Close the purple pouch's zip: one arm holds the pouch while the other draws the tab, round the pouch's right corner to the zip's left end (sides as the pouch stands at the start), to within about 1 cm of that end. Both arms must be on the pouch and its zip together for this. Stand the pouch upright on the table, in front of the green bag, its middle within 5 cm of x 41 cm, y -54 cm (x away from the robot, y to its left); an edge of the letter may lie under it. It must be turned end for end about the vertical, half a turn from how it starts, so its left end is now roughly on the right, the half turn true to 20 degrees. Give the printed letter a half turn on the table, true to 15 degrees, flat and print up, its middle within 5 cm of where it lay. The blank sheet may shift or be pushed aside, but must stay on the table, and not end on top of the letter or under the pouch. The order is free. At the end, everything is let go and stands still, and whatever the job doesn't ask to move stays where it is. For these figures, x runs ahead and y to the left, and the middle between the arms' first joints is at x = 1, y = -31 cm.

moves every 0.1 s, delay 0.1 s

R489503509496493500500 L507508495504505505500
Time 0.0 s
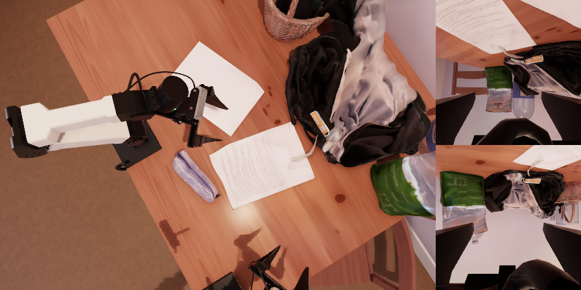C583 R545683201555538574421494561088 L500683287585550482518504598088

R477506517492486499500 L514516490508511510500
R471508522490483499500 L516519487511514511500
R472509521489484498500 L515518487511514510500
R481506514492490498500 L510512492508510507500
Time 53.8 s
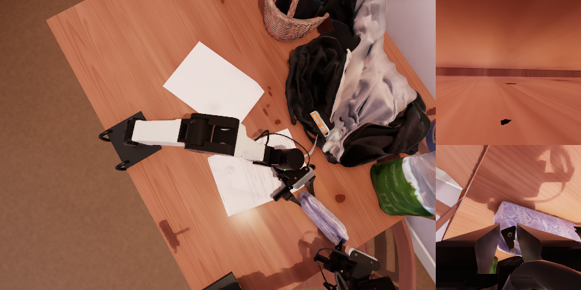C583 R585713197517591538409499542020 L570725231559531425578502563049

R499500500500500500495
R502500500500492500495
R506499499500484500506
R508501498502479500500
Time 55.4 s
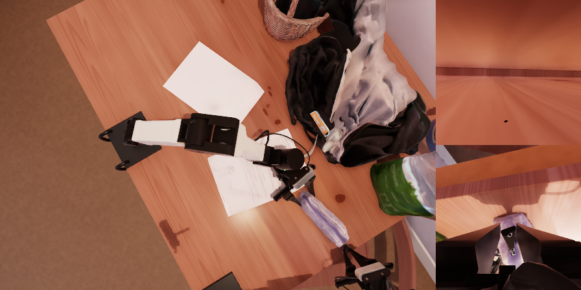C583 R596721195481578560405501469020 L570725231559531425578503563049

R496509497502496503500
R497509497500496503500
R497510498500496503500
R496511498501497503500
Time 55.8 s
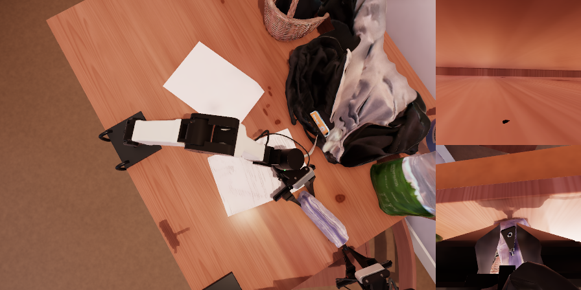C583 R596724195477575562407501464020 L569725231559531425578503562049

R495511498501499503500
R495509497500500503500
R495508497498499503500
R495507497498499503500
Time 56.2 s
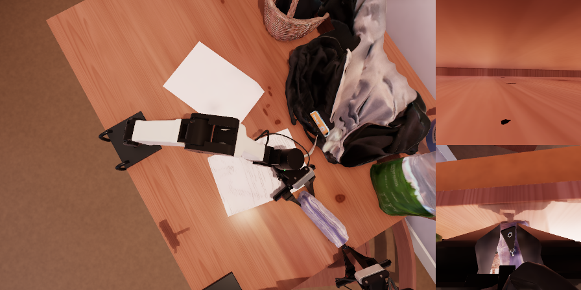C583 R596725196476572565407502463020 L569725231559531425578502562048

R495507497498499502500
R495507496497499502500
R495507496497499502500
R496506497497499502500
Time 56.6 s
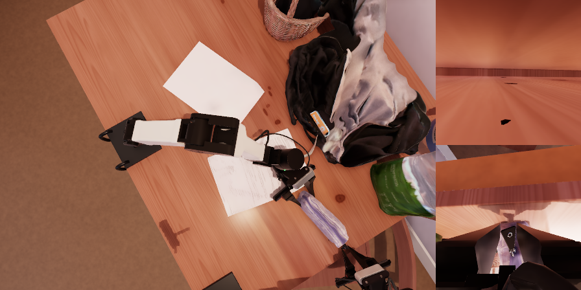C583 R596725196476572565407502463020 L569725231559531425578502562048

R496505497497499502500
R496505497497499501500
R497505496
R498504496
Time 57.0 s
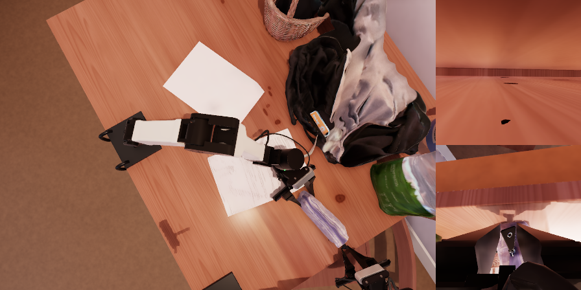C583 R596725196475572565407501463020 L569725231559530425578502562047

R499504497 L501500501500499500504
R499503497
R499503497
R500503497
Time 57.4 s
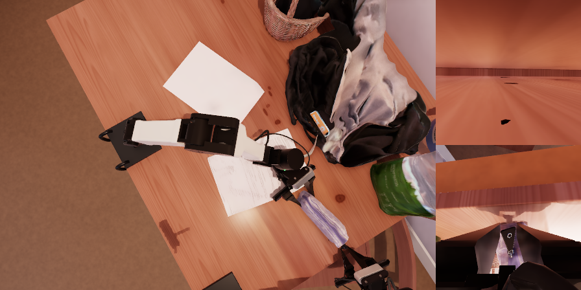C583 R596726196475572565407501463020 L569725231559530425578502562047

R500502497
R500502498
R501502498
R501501498
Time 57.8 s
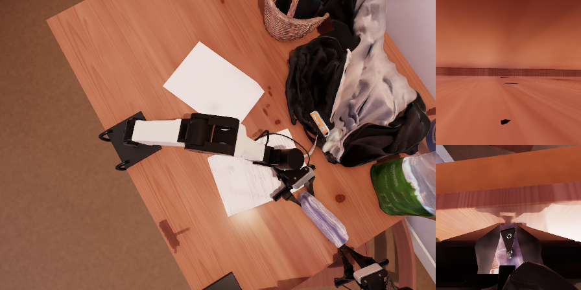C583 R595726196474572564407500462020 L569725231559530425578502562046

R501501498
R501501498
R501501499
R502501499
R502500499
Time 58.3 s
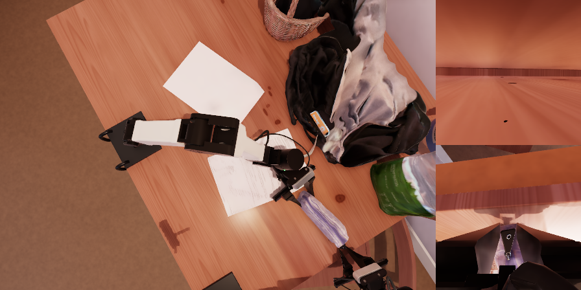C583 R595726195474573563408499462020 L569725231559530425578502562046

L500501500500500501504
hold
hold
R501500500500500500522 L499501500500501500530
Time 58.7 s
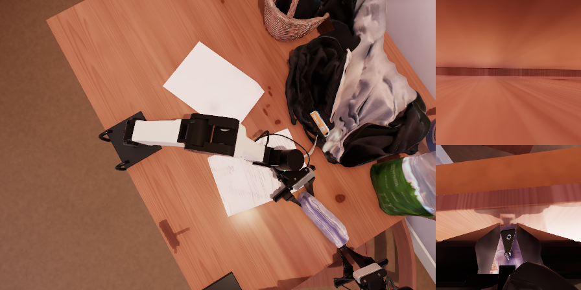C583 R595726195474573563408500462020 L569725230559530425578502562045

R501500500500500500522 L499501500500501500530
R501494506505502501514 L498501499500501500520
R503493509506502500500 L497500497
R502494507505501500500 L498500498
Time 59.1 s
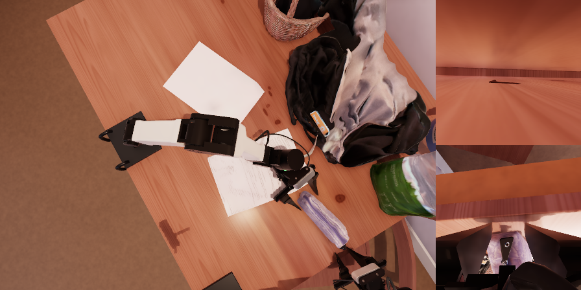C583 R595728193474576560408499461041 L570725231560531426577503564074

R500494506504501501500
R499494505503501501500 L499499499
R500489500503501501500 L495497504
R502485494 L491496510
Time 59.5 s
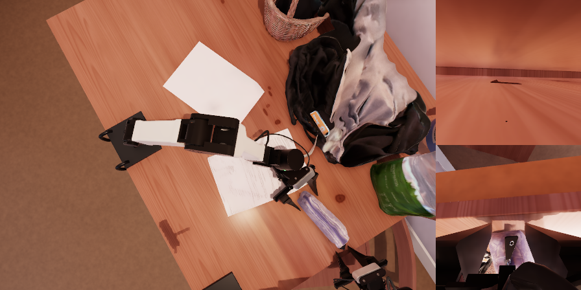C583 R596727194474574561408499462041 L569725231559531425578504563074

R502477487 L487490516
R501471483 L486485521
R498467483 L484481521
R495466483 L484479521
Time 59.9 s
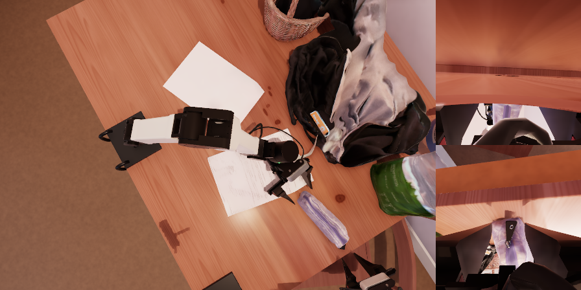C583 R597720189475574563407500463041 L564722237559531425578504563074

R492466484 L484477519
R490467484 L484477519
R492479490 L490486511
R495491495 L496495504
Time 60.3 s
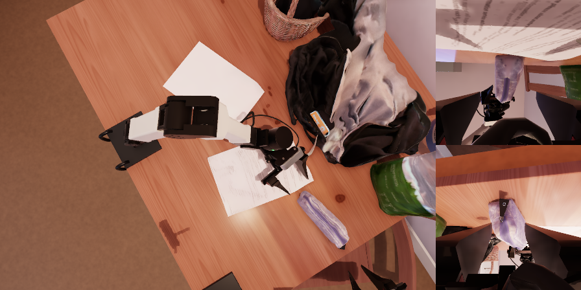C583 R596708184475573563407500463041 L559714245559530425578503563074

R497498498
R498499499
R498499499
R498499499
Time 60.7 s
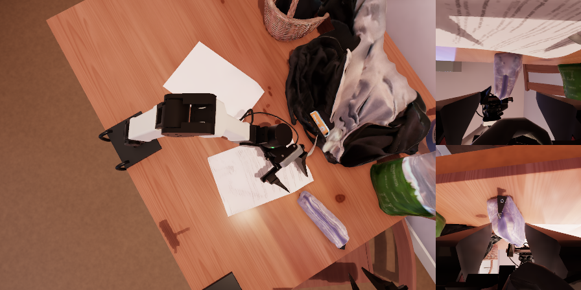C583 R595707184474573563407500463041 L558713246559530425578504563074

R498498499
hold
hold
hold
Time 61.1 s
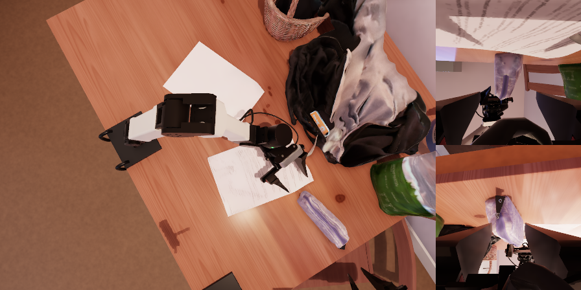C583 R594707184474573563407499462041 L558713246559530425578504563074

hold
hold
hold
hold
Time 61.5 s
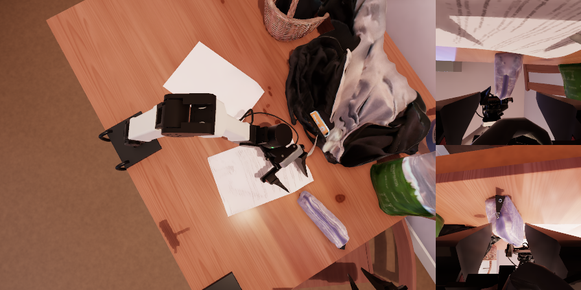C583 R594707184474573563407499462041 L558713246559530425578503563074

hold
hold
hold
hold
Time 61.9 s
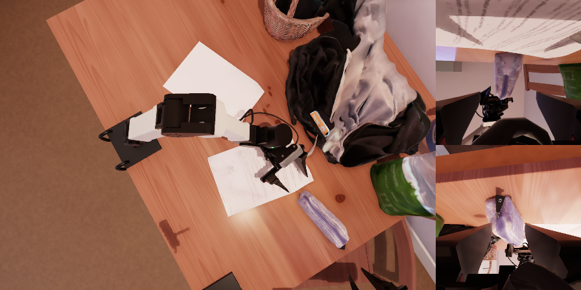C583 R594707184474574563407499462041 L558713246559530425578503563074

hold
hold
hold
hold
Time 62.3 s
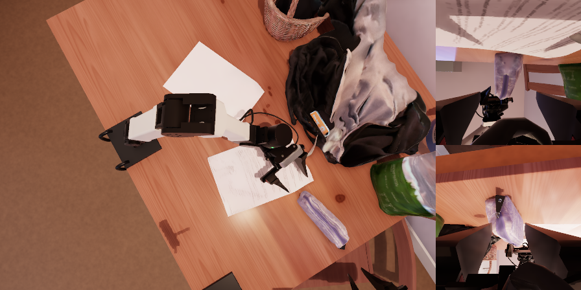C583 R594707184474574562407499462041 L558713246559530425578503563074

done
